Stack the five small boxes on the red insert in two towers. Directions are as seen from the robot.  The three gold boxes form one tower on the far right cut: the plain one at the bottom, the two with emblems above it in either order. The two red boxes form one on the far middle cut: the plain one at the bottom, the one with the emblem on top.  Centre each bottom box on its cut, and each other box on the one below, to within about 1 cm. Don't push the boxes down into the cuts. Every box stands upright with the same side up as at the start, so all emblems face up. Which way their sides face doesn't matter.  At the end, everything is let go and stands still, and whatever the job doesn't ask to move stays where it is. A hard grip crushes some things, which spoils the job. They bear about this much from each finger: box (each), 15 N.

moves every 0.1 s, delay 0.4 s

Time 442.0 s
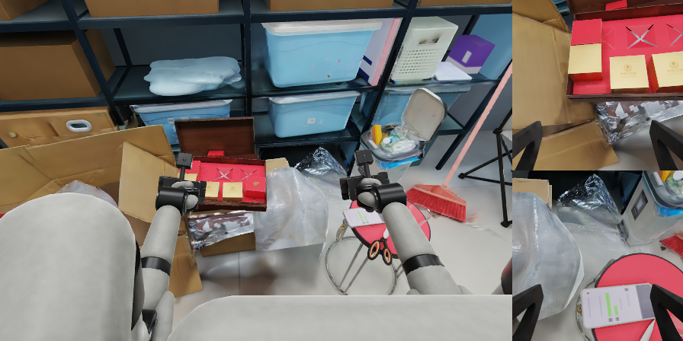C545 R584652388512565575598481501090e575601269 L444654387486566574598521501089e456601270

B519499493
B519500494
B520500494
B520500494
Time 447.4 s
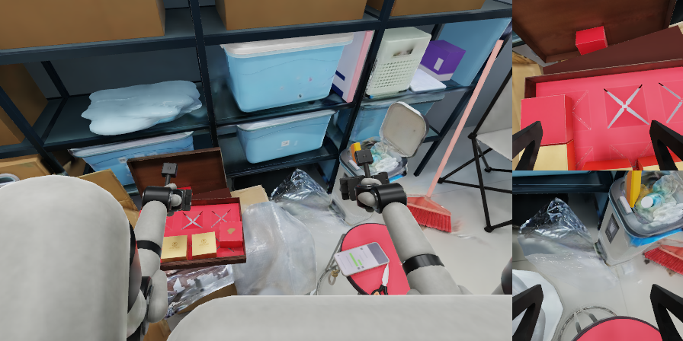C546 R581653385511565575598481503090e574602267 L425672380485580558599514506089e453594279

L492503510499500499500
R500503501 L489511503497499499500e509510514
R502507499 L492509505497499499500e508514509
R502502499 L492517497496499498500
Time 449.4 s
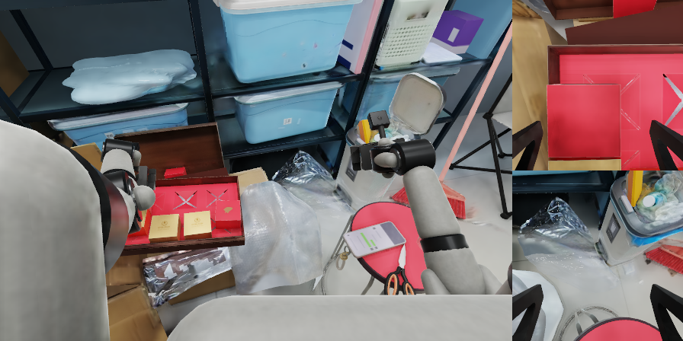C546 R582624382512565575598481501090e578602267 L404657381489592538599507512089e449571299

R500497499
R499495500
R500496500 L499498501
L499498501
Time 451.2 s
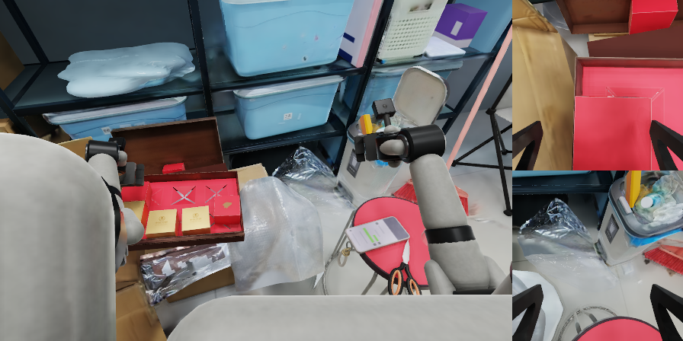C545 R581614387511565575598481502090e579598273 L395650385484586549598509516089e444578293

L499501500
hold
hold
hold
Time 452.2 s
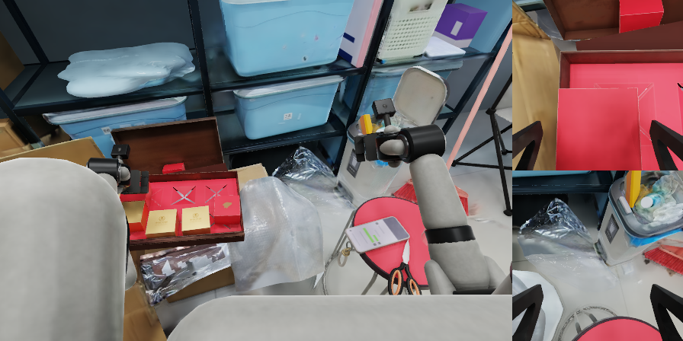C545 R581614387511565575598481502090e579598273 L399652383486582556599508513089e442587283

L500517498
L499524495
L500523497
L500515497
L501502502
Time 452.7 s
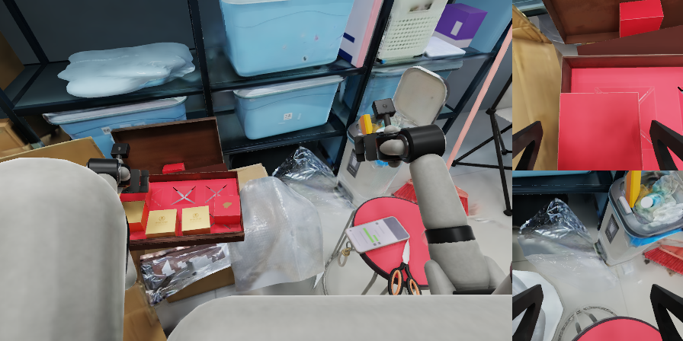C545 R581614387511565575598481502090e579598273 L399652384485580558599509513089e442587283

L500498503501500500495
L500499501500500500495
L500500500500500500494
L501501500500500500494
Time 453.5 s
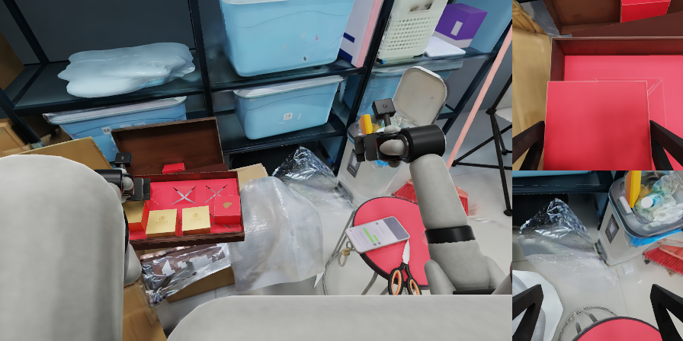C545 R581614387511565575598481502090e579598273 L399659382486581557599508514082e443586285

L500503499
L501491500
L503480500
L504462504
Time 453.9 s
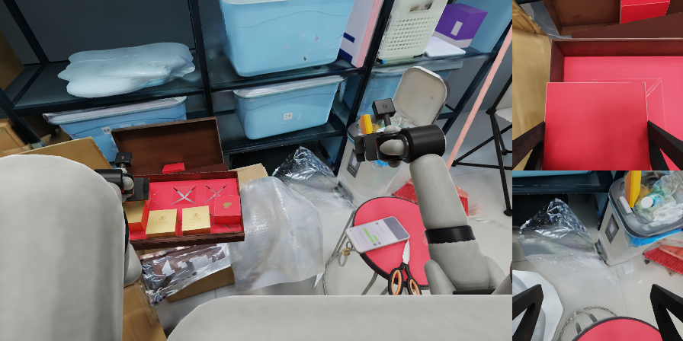C545 R581614387511565575598481502090e579598273 L399659383486581557599508513078e443586285

L503456502
L502471502
L501491500
L500506496
L500506496
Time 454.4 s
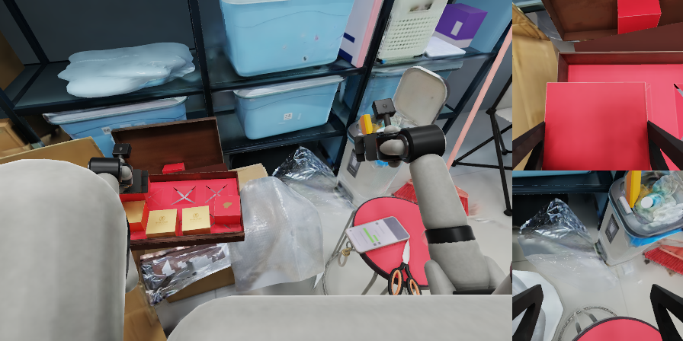C545 R581614387511565575598481502090e579598273 L401649383485581556599509514078e442588282

L500503498
L500502499
L500502498
L500502499
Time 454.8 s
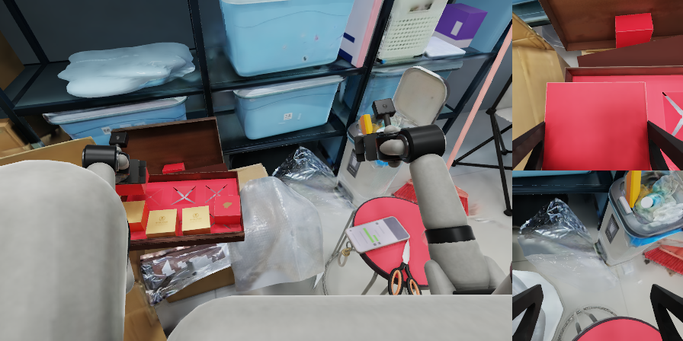C545 R581614387511565575598481502090e579598273 L401643385485580558599509513078e441588282

hold
hold
hold
hold
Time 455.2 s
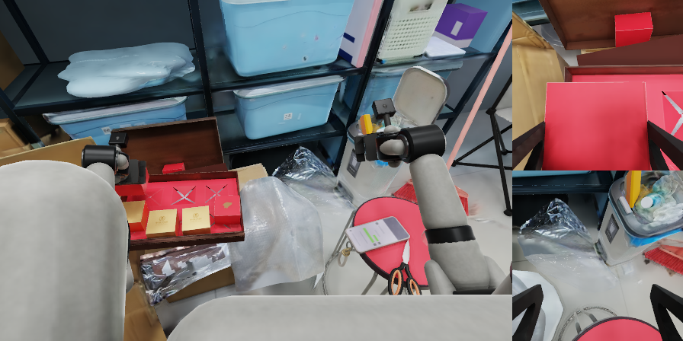C545 R581614387511565575598481502090e579598273 L401643384485581557599509513078e441588282

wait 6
L511506502
L522511504
L534515506
L540517507
L538514508
L536512509
L535512509
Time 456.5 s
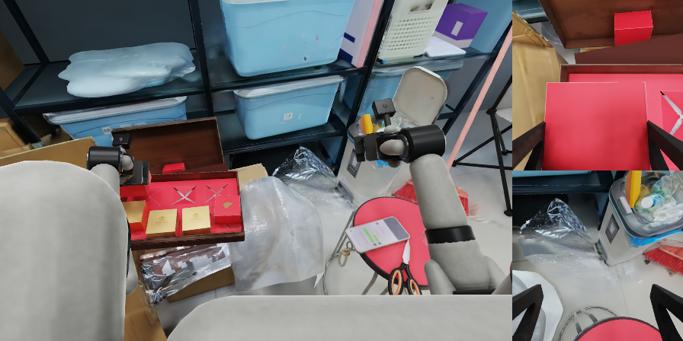C545 R581614387511565575598481502090e579598273 L406646385485581556599509514078e444589282

L534512509
L522509506
L516508504
L514508504
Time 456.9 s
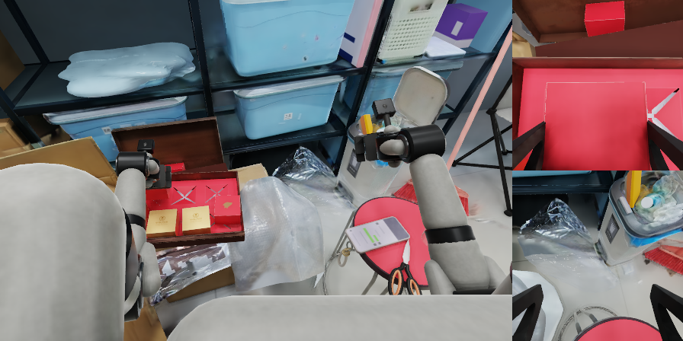C545 R581614387511565575598481502090e579598273 L419651387486582556599508514078e450592283

L517508505
L518507505
L512505504
L508503504
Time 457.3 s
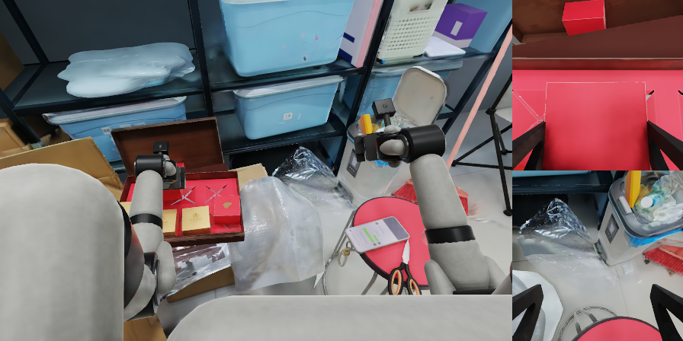C545 R581614387511565575598481502090e579598273 L427654389486581556599508514078e455593285

L506504504
L505505503
L505506503
L505506504
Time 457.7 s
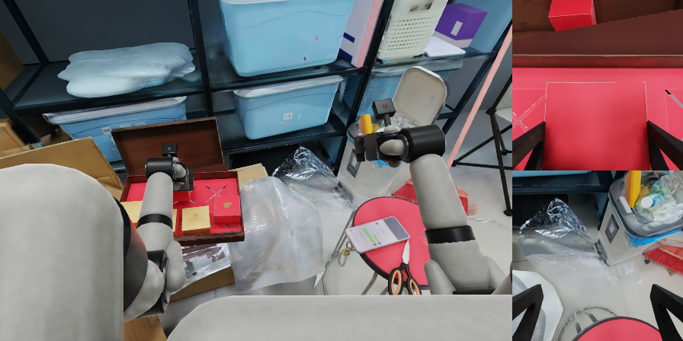C545 R581614387511565575598481502090e579598273 L433657390486582556599507514078e458593285

L505506503
L503500504
L502498504
L502499502
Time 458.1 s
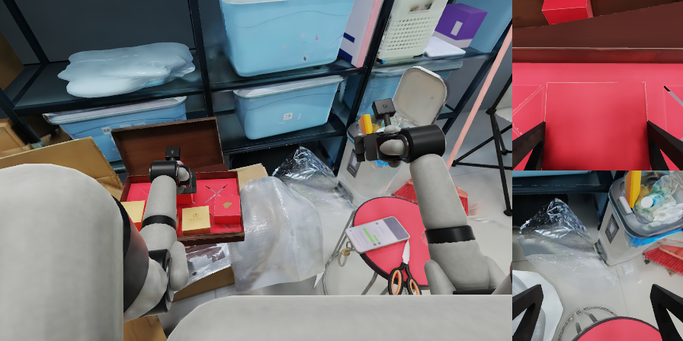C545 R581614387511565575598481502090e579598273 L434661389486582555599507514078e459594286

L502499503
L501499503
L501499503
hold
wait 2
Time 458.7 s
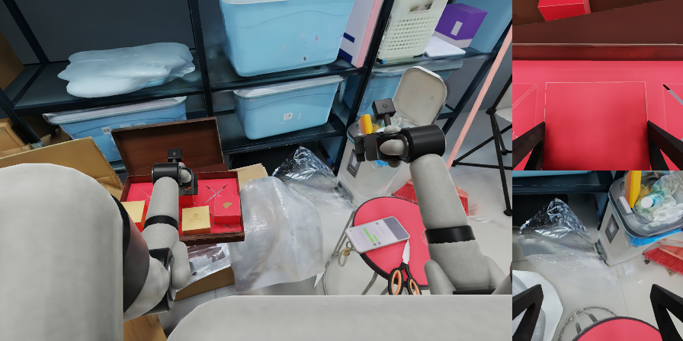C545 R581614387511565575598481502090e579598273 L435662389486582555599508514078e460593286

hold
hold
L501501502
L503501504
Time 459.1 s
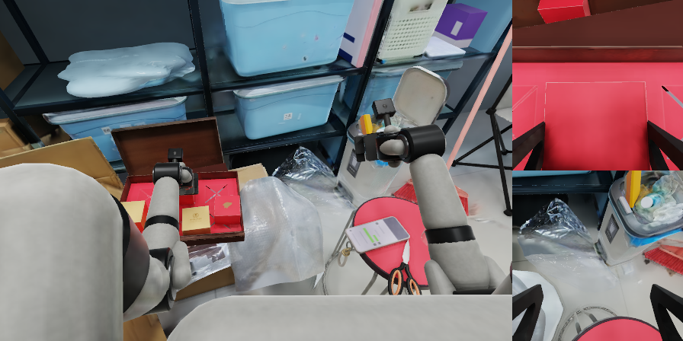C545 R581614387511565575598481502090e579598273 L435661390486582556599508514078e460593286

L503501504
L501500502
L499500500500500500512
L499501499500500500512
L499502499500500500509
L499502499
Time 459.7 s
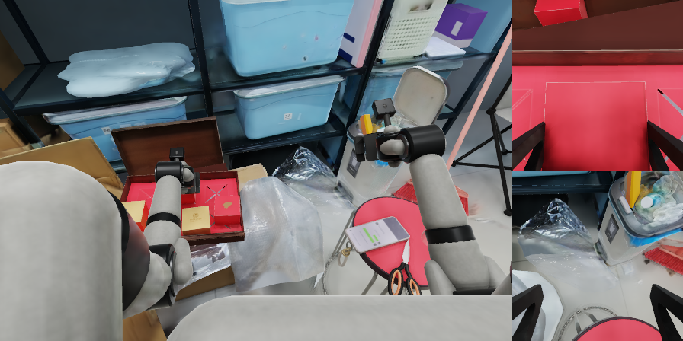C545 R581614387511565575598481502090e579598273 L436662391486582556599508513078e460592287

hold
hold
hold
L500498501
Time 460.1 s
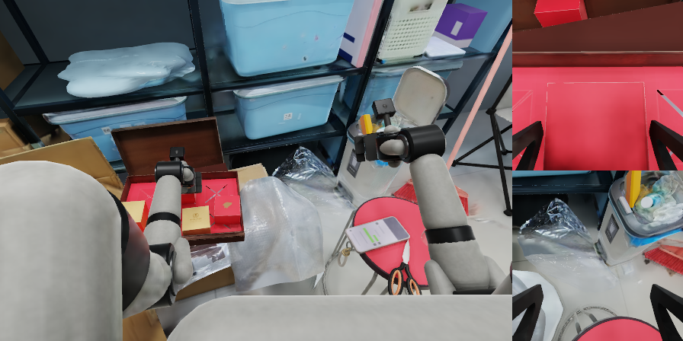C545 R581614387511565575598481502090e579598273 L436661391486582556599508513089e460592288

L500495501
L501492500
L501492498
L497491495
L494491491
L484492483
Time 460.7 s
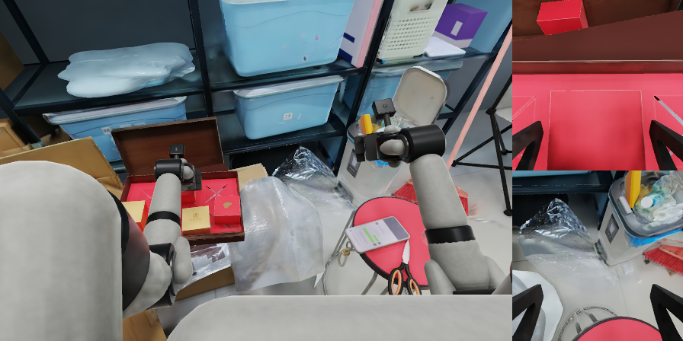C545 R581614387511565575598481502090e579598273 L436658393486580558599508513089e460592287

L477495476
L479502477
L477506475
L475502474499499498500
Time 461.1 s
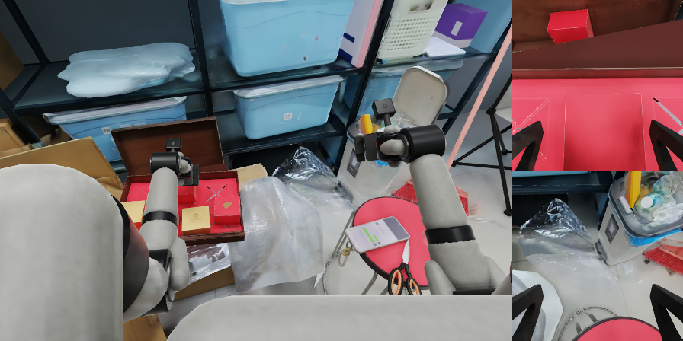C545 R581614387511565575598481502090e579598273 L434652392485580558599509513089e459594285

L472500474
L470504472
L473507472
L472506473498498500500
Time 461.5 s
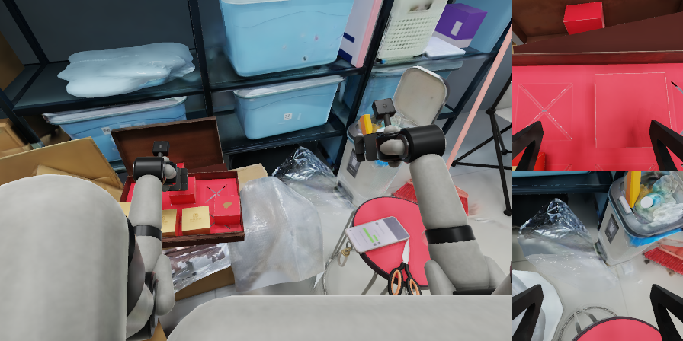C545 R581614387511565575598481502090e579598273 L426649383486580559599509513089e453598277

L475506475
L481505479
L483505482
L486504485
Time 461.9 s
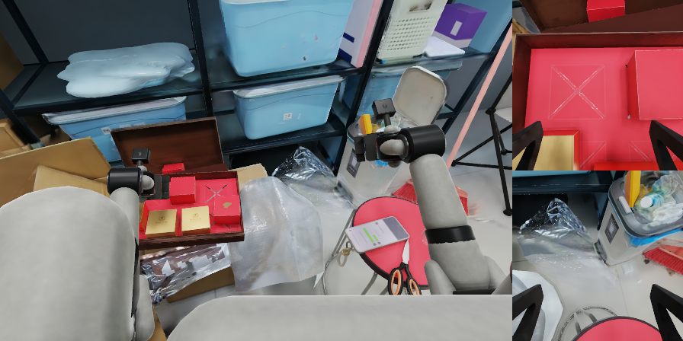C545 R581614387511565575598481502090e579598273 L415649375485580558599509514089e448600270

L490503489
L493502493
L494504493
L495504494
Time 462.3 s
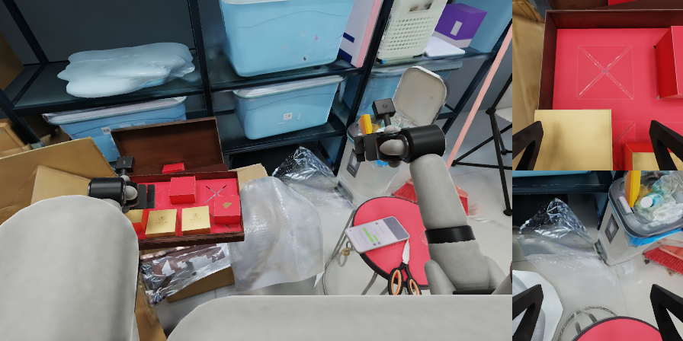C545 R581614387511565575598481502090e579598273 L408650368483580557598510515089e445600264

L494505493
L493504494
L493504494
L494504495
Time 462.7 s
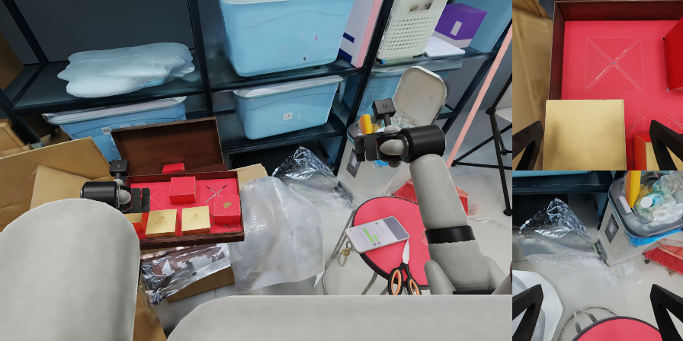C545 R581614387511565575598481502090e579598273 L405651365484581556598510515089e443600262

L497504497
L498503498
L499503498
L499503498
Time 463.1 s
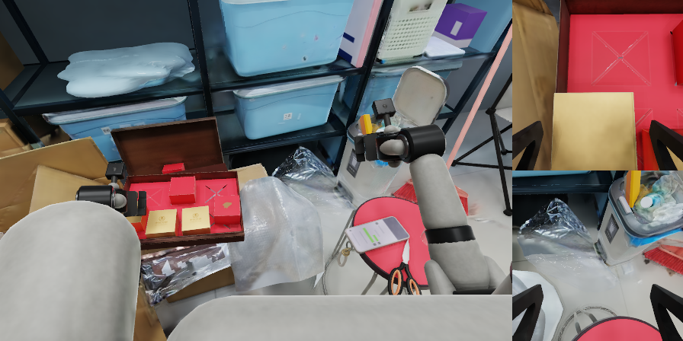C545 R581614387511565575598481502090e579598273 L403652363484581556598510515089e443600261

L499503498
L498503498
L499502499
L499502499
L500503499
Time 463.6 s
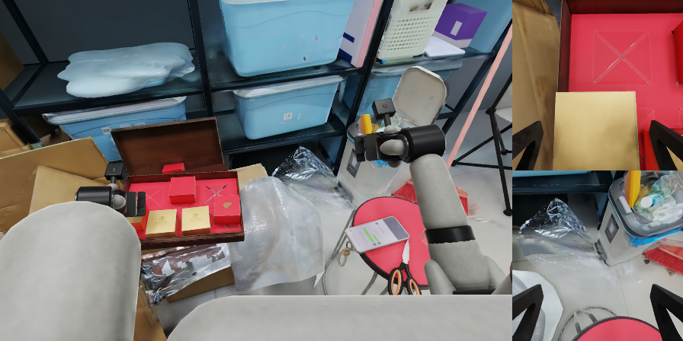C545 R581614387511565575598481502090e579598273 L403652363484581557598509515089e442600260

L500503499
L499502499
hold
hold
hold
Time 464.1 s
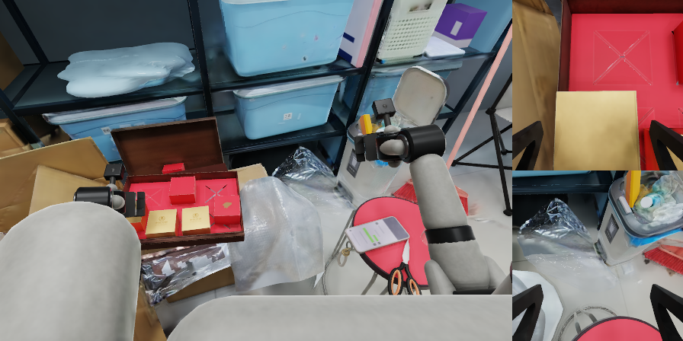C545 R581614387511565575598481502090e579598273 L403652363484581557598509515089e442600260

hold
L500509499
L500516498
L501519497
L501518498
L503512501
L505507501
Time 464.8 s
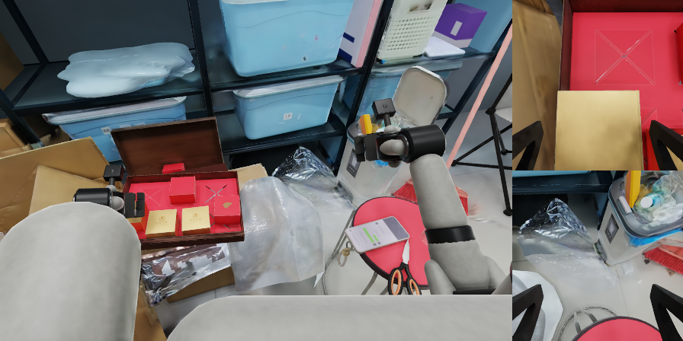C545 R581614387511565575598481502090e579598273 L402653363484581557598509515089e442600260

L503500503501500500495
L502499502501500500495
L501499503501500501494
L501499502500500501494
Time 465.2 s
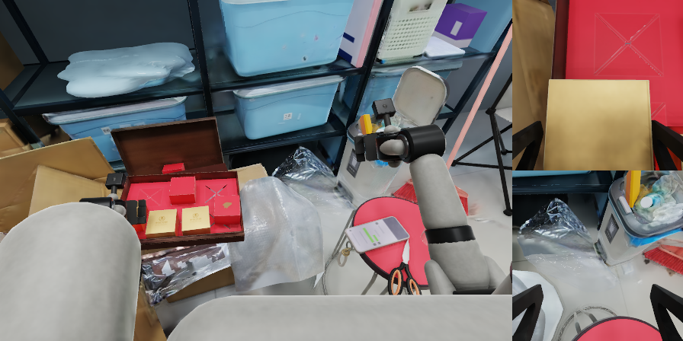C545 R581614387511565575598481502090e579598273 L402659361485581556599507515089e443601260

L500499502500500501494
L500500500500500501495
hold
hold
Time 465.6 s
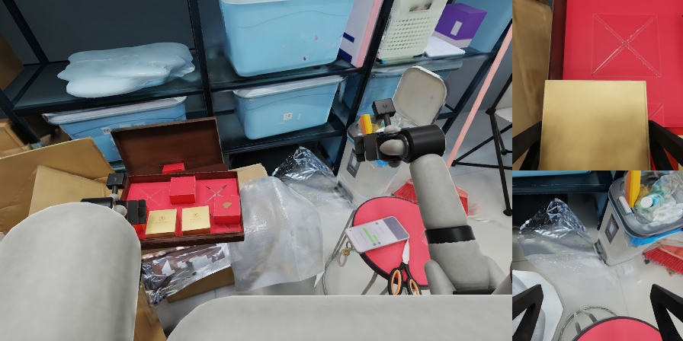C545 R581614387511565575598481502090e579598273 L402659362485581557599507515082e443601260

hold
hold
L502490501
L503479501
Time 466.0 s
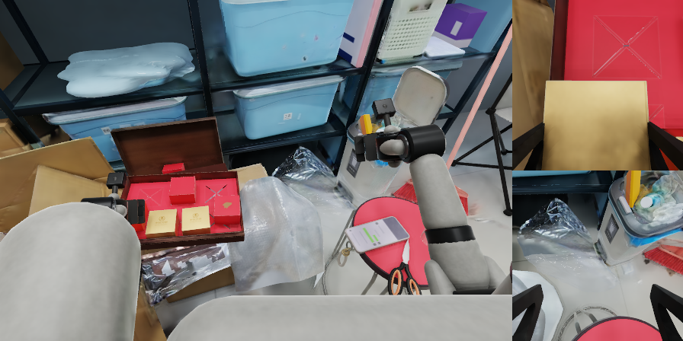C545 R581614387511565575598481502090e579598273 L402659362485581557598508516077e443601260

L504464501
L503456500
L500471500
L499492499
L499503498
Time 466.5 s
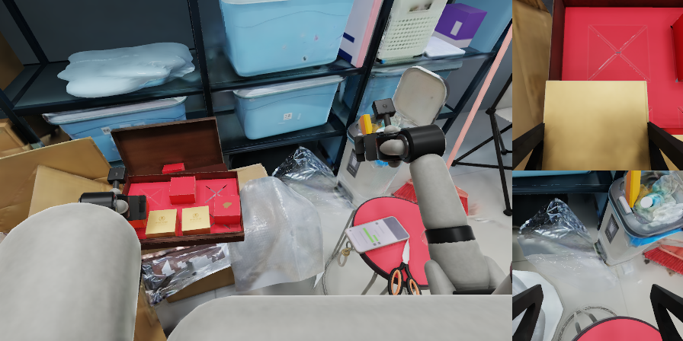C545 R581614387511565575598481502090e579598273 L405651363484581557599509515077e443601260

L500504497
L500504497
L499504497
L499504497
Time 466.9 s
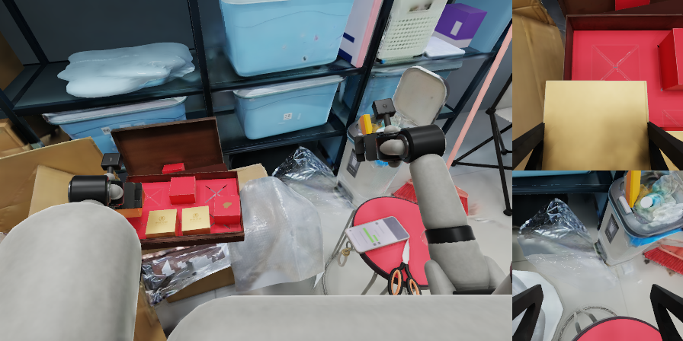C545 R581614387511565575598481502090e579598273 L405643364483580558598510515077e442600260

L498503498
L499503498
L499502499
hold
hold
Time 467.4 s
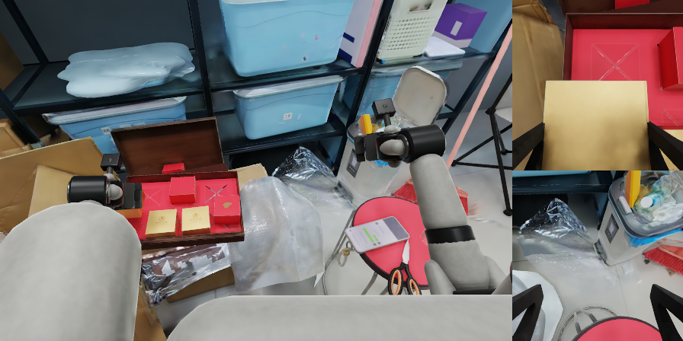C545 R581614387511565575598481502090e579598273 L405643363484580558598509515077e442600259

hold
L511502506
L522503512
L533504517
L536502521
L530499521
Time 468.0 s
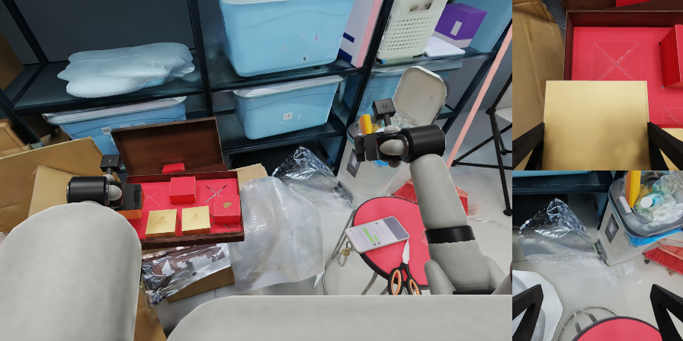C545 R581614387511565575598481502090e579598273 L404643363484580557598509515077e442601260

L531500520
L533501520
L534501520
L533500521
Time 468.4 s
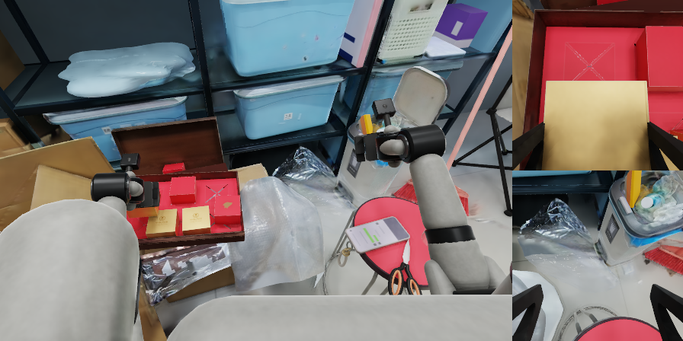C545 R581614387511565575598481502090e579598273 L416646368485581557599507515077e447602263

L533500521
L533499522
L534498522
L534497524
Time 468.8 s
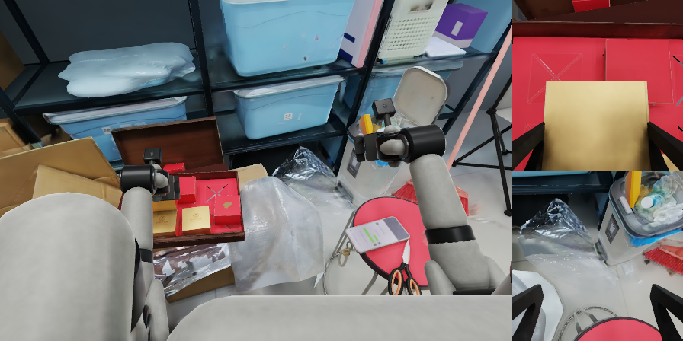C545 R581614387511565575598481502090e579598273 L428648374485581556599507515077e454602269

L533497523
L534497523
L533497523
L535497523502501501500
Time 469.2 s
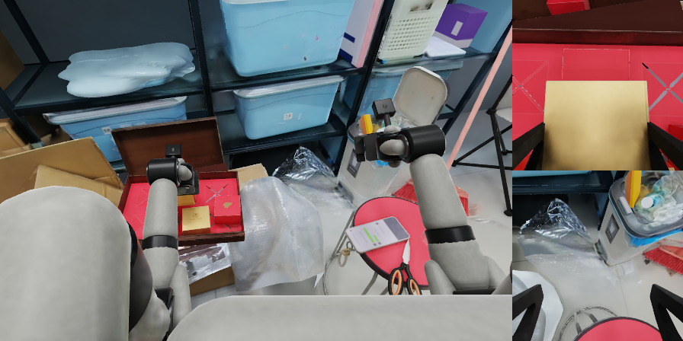C545 R581614387511565575598481502090e579598273 L441650380485582555598507516077e462601275

L534499523e529490518
L531502522e530489518
L524501516
L512507510
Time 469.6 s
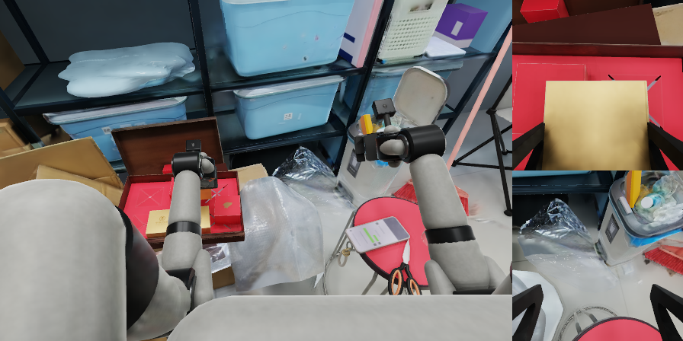C545 R581614387511565575598481502090e579598273 L453651387485583555599507516077e469599282

L501512507
L500516505
L501511505
L501504507e510497504
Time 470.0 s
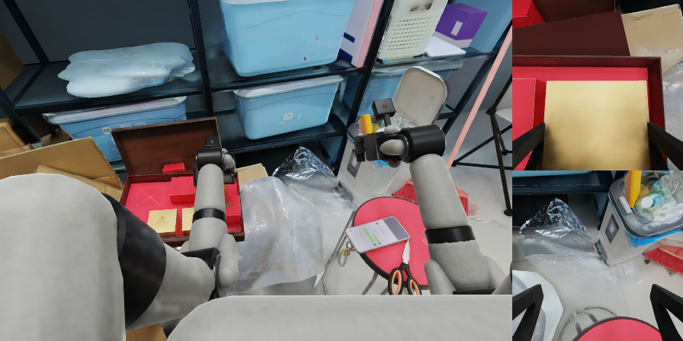C545 R581614387511565575598481502090e579598273 L465653393486582556599507514077e478595287

L500501507503501501500e511498503
L503503506
L503505504
L500506503
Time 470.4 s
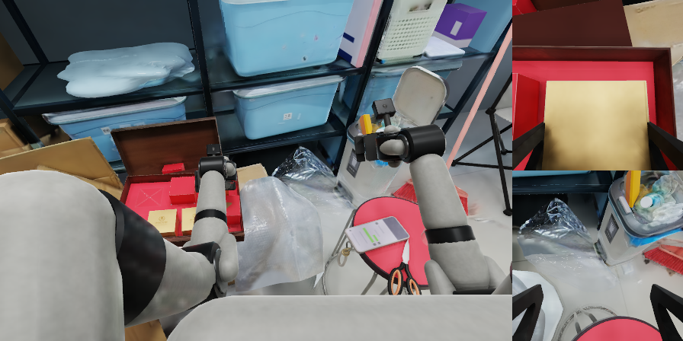C545 R581614387511565575598481502090e579598273 L463660393485582555598508515077e478594289

L499504504
L499501505
L499498505
L499498504
